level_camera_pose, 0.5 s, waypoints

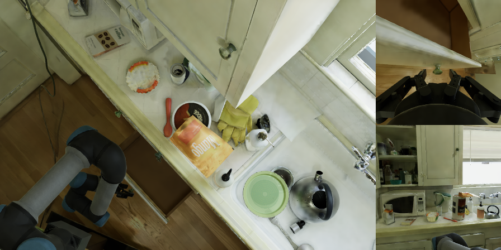R -295 1992 32, 71 68 -16, 51 -66 -54, 65. Camera 1535, 0 98 18, 100 0 0
R426998258571568484551434446065

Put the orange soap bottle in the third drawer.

R421991259571568484551433446085
